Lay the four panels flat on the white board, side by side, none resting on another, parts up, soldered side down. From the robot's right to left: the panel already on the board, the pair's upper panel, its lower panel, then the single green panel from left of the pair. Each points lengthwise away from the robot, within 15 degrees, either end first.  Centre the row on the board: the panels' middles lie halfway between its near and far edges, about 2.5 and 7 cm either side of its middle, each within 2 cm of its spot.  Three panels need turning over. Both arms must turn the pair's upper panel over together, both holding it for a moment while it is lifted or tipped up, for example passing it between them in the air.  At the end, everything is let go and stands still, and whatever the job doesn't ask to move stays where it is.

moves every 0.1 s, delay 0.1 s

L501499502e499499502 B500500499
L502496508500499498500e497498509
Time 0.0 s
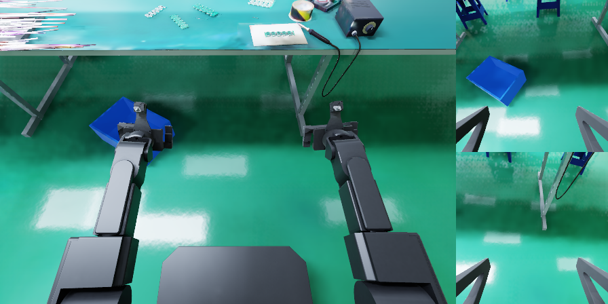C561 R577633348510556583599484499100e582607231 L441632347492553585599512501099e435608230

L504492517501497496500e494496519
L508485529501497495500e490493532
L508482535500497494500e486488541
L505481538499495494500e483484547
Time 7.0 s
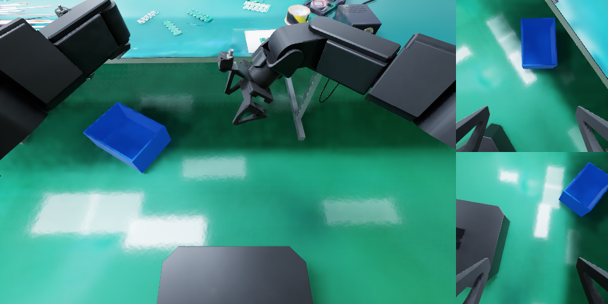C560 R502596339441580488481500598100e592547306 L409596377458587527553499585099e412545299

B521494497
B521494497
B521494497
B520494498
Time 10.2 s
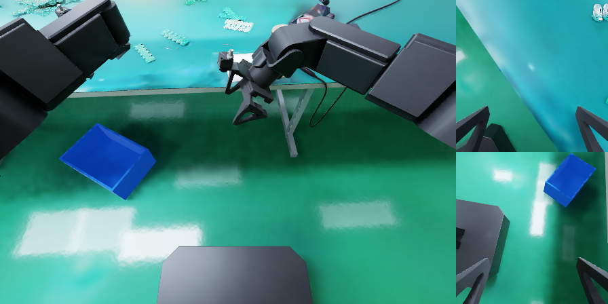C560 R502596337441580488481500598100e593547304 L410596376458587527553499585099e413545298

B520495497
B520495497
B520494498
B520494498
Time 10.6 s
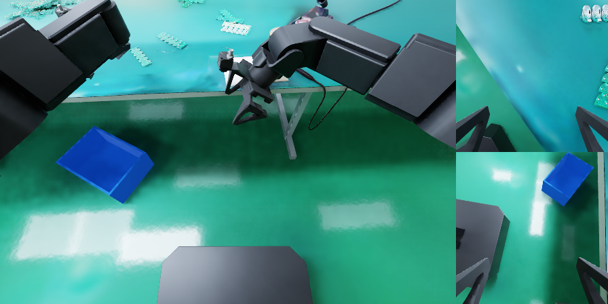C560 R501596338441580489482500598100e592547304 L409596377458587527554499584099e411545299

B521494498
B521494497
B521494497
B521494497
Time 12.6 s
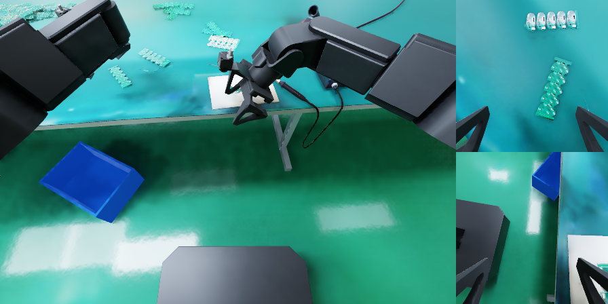C560 R503595339441580489483500598100e593546304 L411595379458587528554499584099e412544301

B520494498
B520494497
B520494497
B521495497
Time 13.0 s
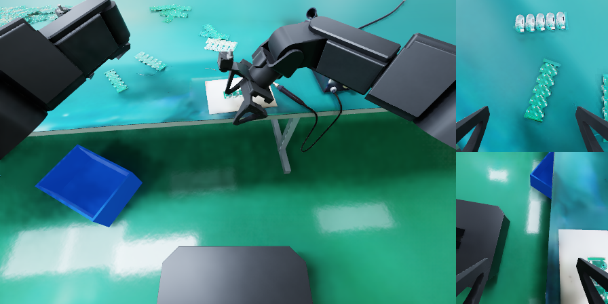C560 R500595338441580489482500598100e591546303 L409595377458587527554499584099e410544299

B521495498
B521495498
B521494498
B520494498
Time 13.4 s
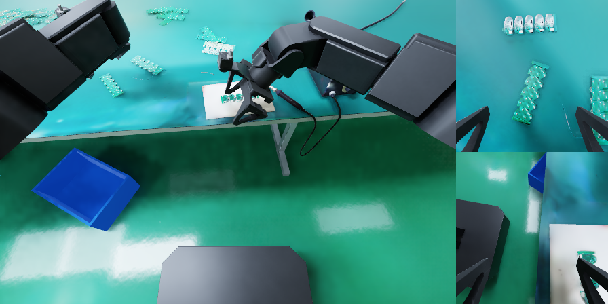C560 R498594340441580489481500598100e589545306 L407594379458587527553499585099e409542301

B520494497
B520494497
B520494497
B520494498
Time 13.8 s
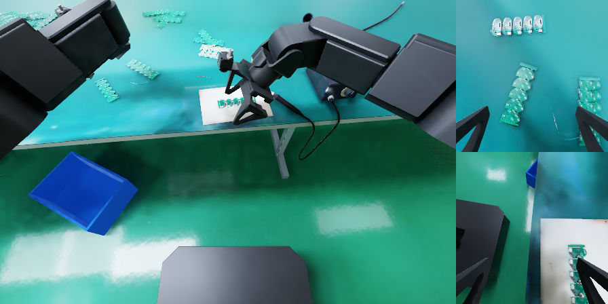C561 R503598336441580489482500598100e593549302 L411598376458587527554499584099e412547298

B520495498
B520495498
B521495498
B521494497
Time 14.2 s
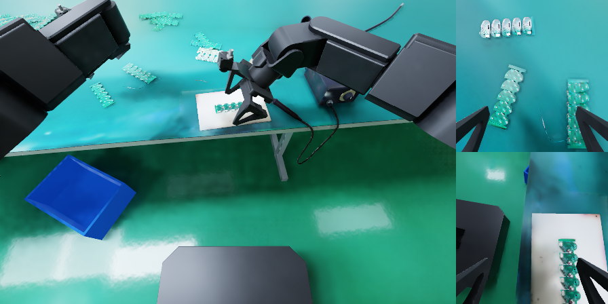C561 R503598335441580489482500598100e593549300 L411598374458587527554499584099e413547297

B521494497
B521494497
B520494497
B520494498
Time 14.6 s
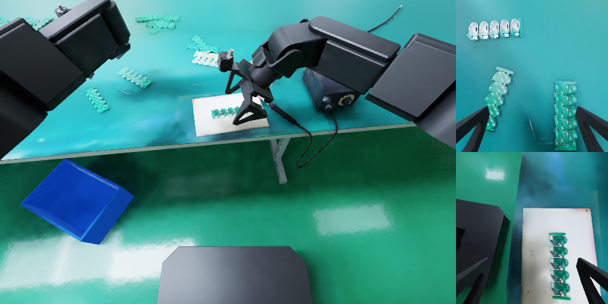C560 R501597337441580489482500598100e591548303 L409597376458587527553499585099e411546298

B520495498
B520495498
B520495498
B520494498
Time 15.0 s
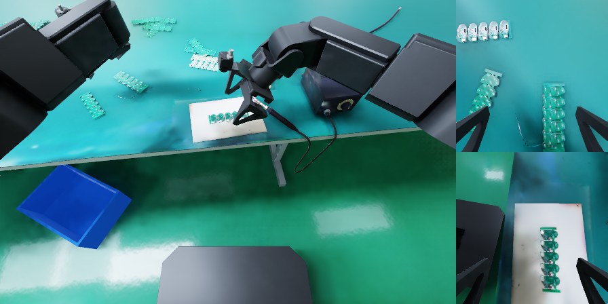C560 R501597336441580489481500598100e591548302 L409597375458587527553499585099e411546297

B520494497
B521494497
B521494497
B521495498
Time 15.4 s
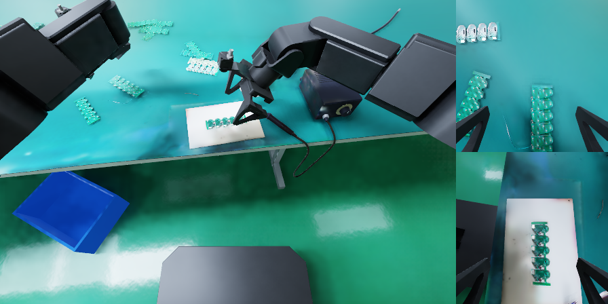C560 R502596337441580489481500598100e593547303 L410596376458587527553499585099e412545298

B516496499
B511497499
B506498499
hold
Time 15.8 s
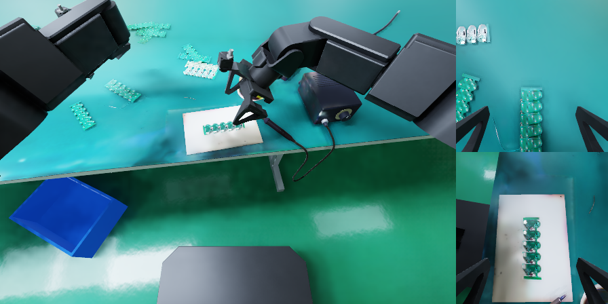C560 R503599335441580489482500598100e593550300 L411599375458587527554499584099e413548296

hold
hold
hold
R493513498500500500463 L498502501500500500463
R487526497500501500463 L497506501500501500463
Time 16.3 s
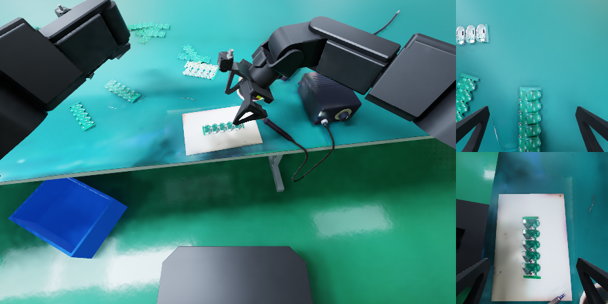C560 R503599335441580489482500598093e593550300 L411599374458586527554499584093e413548296

R488525497499501500477 L497506501500500500476
R488528491 L496509500
R492526496 L496513499
R493525497 L499515498
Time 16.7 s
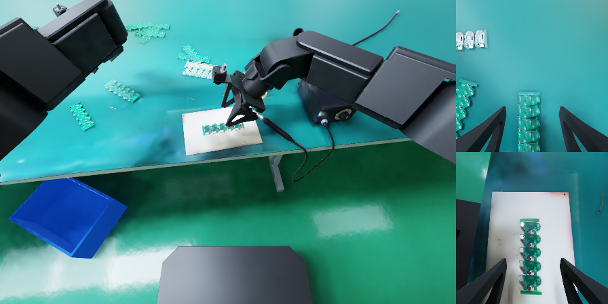C560 R499607334441580490482499598061e589554300 L409599376457586529554499584061e413548296

R493522496 L501513499
R495514496 L502509499
R497510497 L501510499499501499500
R498510498 L500512500
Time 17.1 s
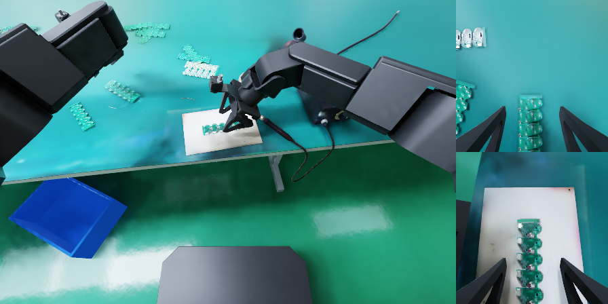C560 R498612334440580490483499598062e587557300 L409602376457586529555499584061e413550296

R498511497 L498514498
R498510496 L499513498
R499508496 L501510499
R498508497 L502510499
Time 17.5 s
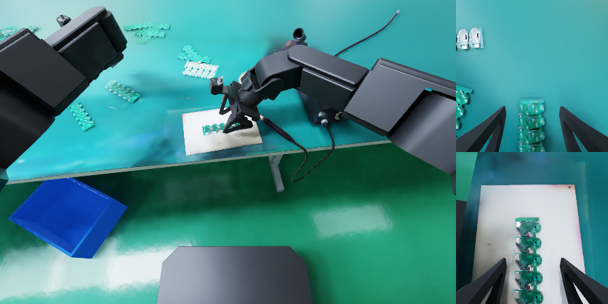C560 R498614335440580490483499599062e587558300 L407605376457586529555499583061e413551296

R498509497 L501511500
R498509497 L501512499
R498507497 L502510498
R498506497 L503507498
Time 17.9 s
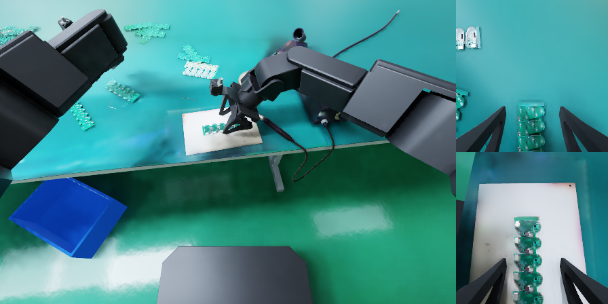C560 R498615335440580491483499599062e586558300 L406607377457586529555499583061e414552296

R498506497 L503505498
R498505496 L503504498
R498505497 L503504498
R499504497 L503503499
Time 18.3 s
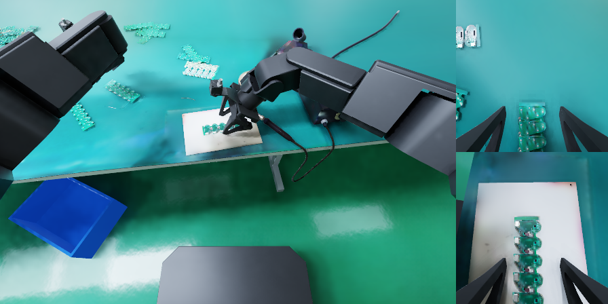C560 R497615334440580490483500599062e586558300 L406608376458586528555500584061e414553296

R499502499 L503502500e503505500
L502501500
hold
hold
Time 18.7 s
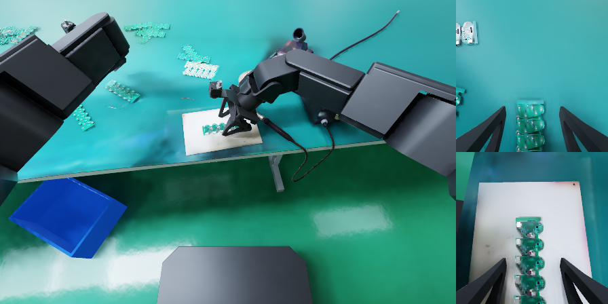C560 R497616334440580490483500599062e586559299 L408608376458586529555499583061e415554295

L498499500
L497498500
L497499500
L498499500
hold
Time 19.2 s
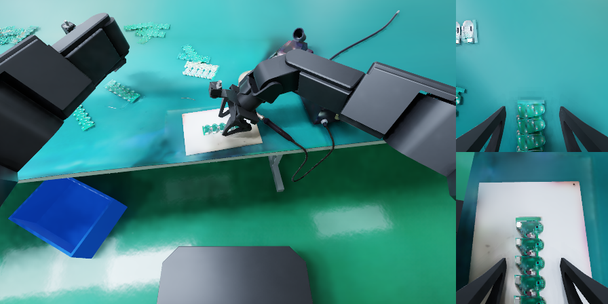C560 R497616334440580490483500599062e586559299 L407608376458586528555499583061e415554295

hold
hold
hold
R501500498500501500466
R501500497500501500466
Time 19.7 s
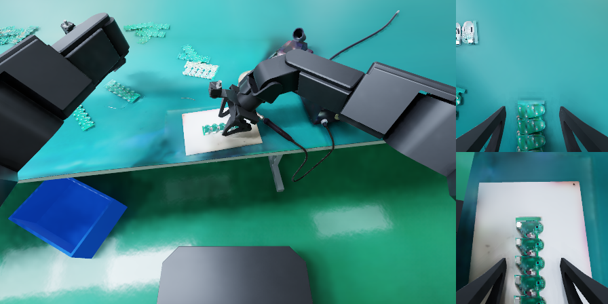C560 R497616334440580490483500598055e586559299 L407608376458586528555499583061e415554295

R502500498500501500479
R503500500500501500495
R503500500500500500495
R503500500500500500495
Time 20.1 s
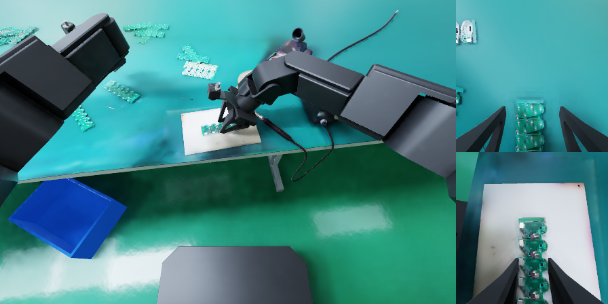C560 R496616333440579489482500598033e586560299 L407608376458586528555499583061e415554295

R502498500500500500505
R502496500
R502491500
R502488501
R502487501501504501500
R501487503501508501500
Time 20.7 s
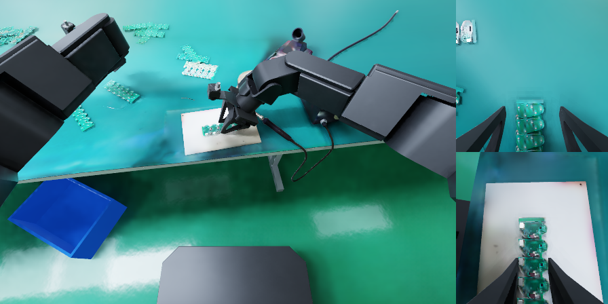C560 R497615333441580490484500599033e587560299 L407608376458586528555499583061e415554295

R502487499500513502500
R502487499500517502500
R504486496501517503500
R504484496501517503500
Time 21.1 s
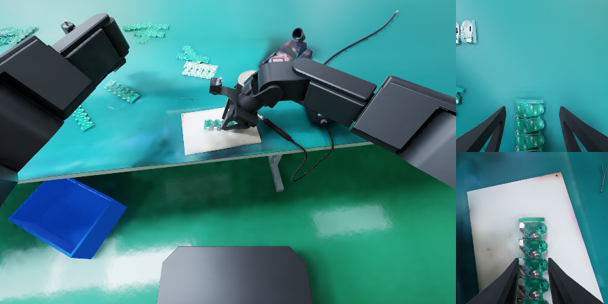C560 R498614334442581504508500600033e592563294 L407608376458586528555499583061e415554295

R504485496501516503500
R504486497501516503500
R505487498501517502500
R507488499502518501500
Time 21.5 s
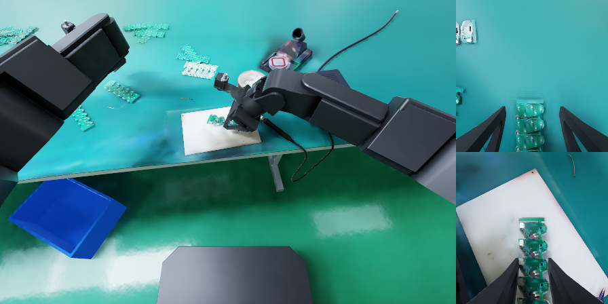C560 R501612334444581519535502594033e597569288 L407608376458586528555499583061e415554295

R507488499502517502500
R506488498502517502500
R507489500502518501500
R505489499502517502500
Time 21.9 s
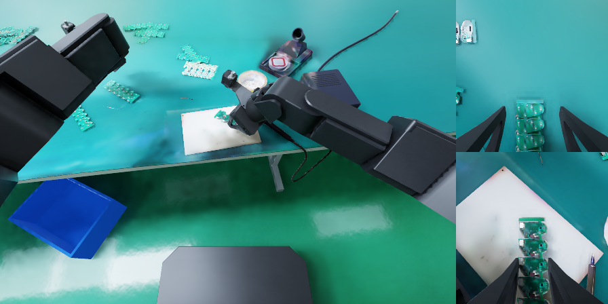C560 R506611334453581535560501580033e598575283 L407608376458586528555499583061e415554295

R504490499502517502500
R502490498502517502500
R498490498501515503500 L498506501
R498490499501512503500 L497511502
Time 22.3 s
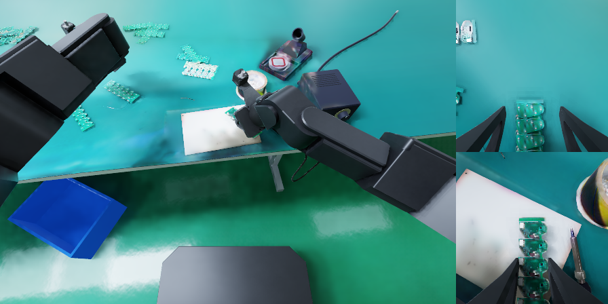C560 R511611334465581547580500560033e596581278 L407609377458586529556499583061e415554295

R500491501502510502500 L496515500498499500500
R501492501502511502500 L500515500
R500494501501511502500 L501511501e508509500
R498494500501510502500 L502509500e506509499
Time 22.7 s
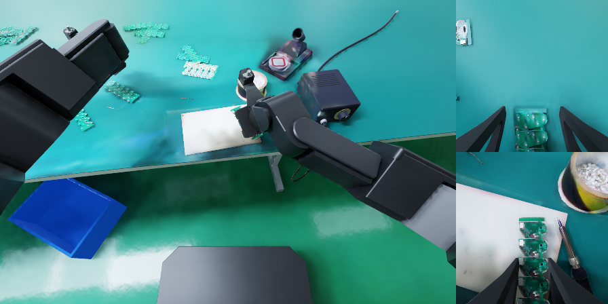C560 R513611334474581553590500544033e593584277 L405612377457586528556501583061e417556296

R498493501502506501500 L504510498
R498496501501509501500 L503507499
R501497501501516501500 L503505500
R495501499500513501500e483501508 L504504500
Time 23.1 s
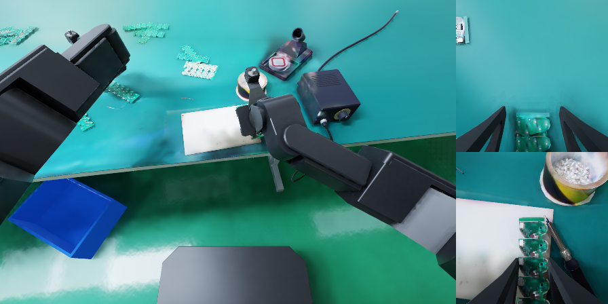C560 R515610335483580558596500527033e589587276 L404615377457586528555501583061e418558295

R494504498500508500500e487497510 L505504500
R498501502501503499500 L504503500
R498494506 L504502501
R496493505 L505501501
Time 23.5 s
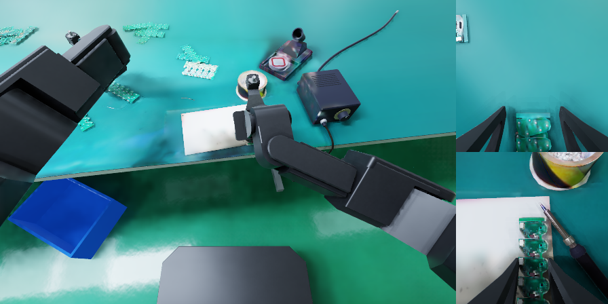C560 R515613332490581557599501516033e585588277 L404615377457586527555501583061e418558295

R496493505 L504501500
R497493505 L503500501
R498493505 L502500501
R499495504
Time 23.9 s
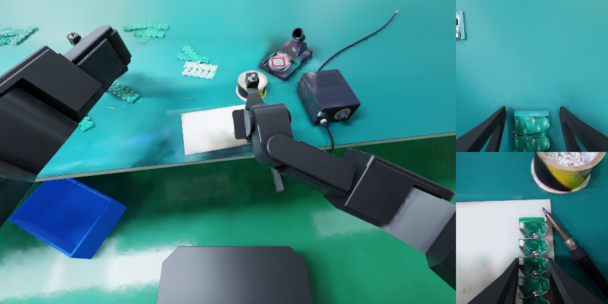C560 R514612333489580558599502516033e585588277 L405616377458586527555501583061e418558295

R499498501
hold
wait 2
R498504501
R496507502500499499500
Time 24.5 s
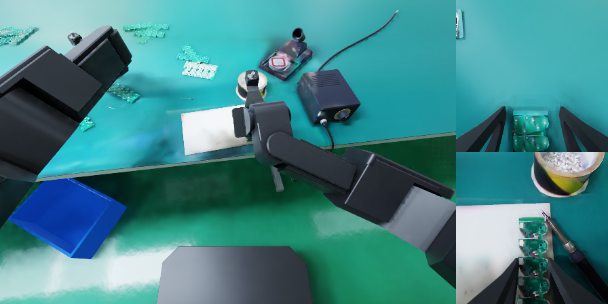C560 R514611334489580559599501516033e585588278 L406616377458587527555501583061e418558295

R496510501499498499500
R497509499
R499510498
R498511498e500499501
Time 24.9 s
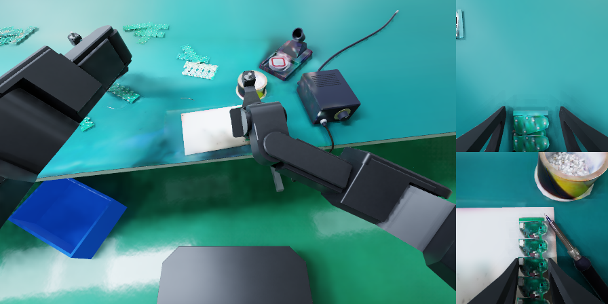C560 R513613336489579560598500518033e584588278 L406616377458587527555501583061e418558295

R498509497e500498502
R501507497
R503503501
R503503501
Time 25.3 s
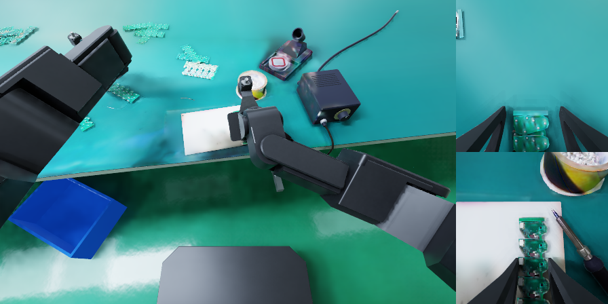C560 R512616335488580559598500519033e583588278 L406616377458587527555501583061e418558295

R503503500
R503503499
R503502499
R503502499
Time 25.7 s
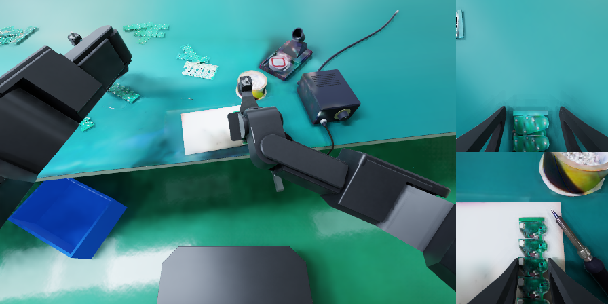C560 R512616335488580559598500519033e583588278 L406616377458587527555501583061e418558295

R501502499
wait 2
R501500500500500500514 L500499499500500500469
R500499500500500500510 L499499499500500500469
R500498500500500500506 L499499500500501500481
